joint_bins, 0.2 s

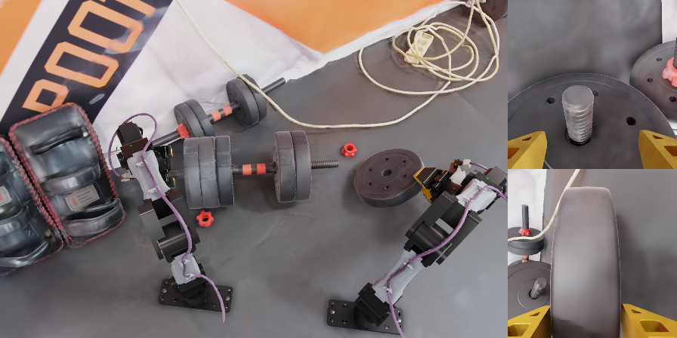R joints -41 108 78 -53 -57 -4, 367 -363 132, 60 60 -53, -21 -52 -83, 43. L joints 33 88 69 -55 24 -71, 311 353 144, 45 -20 -87, 88 23 41, 62. Camera -361 20 1265, 53 7 -84, 13 -99 0

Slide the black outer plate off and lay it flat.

121 146 132 118 114 109 0 129 127 129 126 128 129 171
